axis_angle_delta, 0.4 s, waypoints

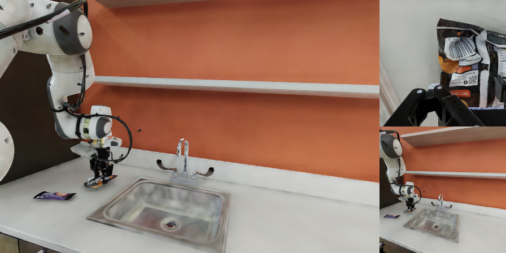R 588 228 32, 0 3 -100, 26 97 3, 58. Camera -86 -366 436, 95 26 -16, 27 -96 5

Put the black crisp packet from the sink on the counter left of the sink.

position: -0.1 0.1 0.7; rotation: -0.62 0.20 -0.76 1.1; gripper: 8.7
